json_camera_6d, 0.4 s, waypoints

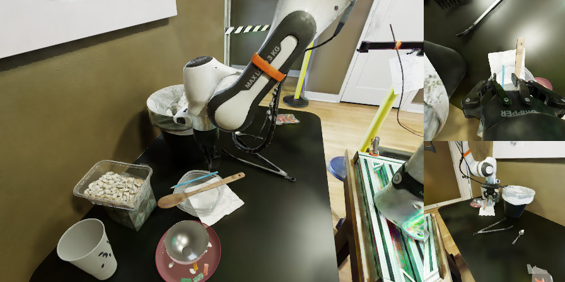R -7 79 702, 8 77 63, 38 57 -73, 47. Camera 630, -3 -79 -61
{"arm": {"position": [-0.007, 0.079, 0.702], "rotation": [0.923, -0.296, 0.247, 0.377, 0.566, -0.733], "gripper": 0.047}}

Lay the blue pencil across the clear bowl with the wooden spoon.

{"arm": {"position": [-0.002, 0.029, 0.660], "rotation": [0.918, -0.314, 0.241, 0.383, 0.555, -0.738], "gripper": 0.088}}
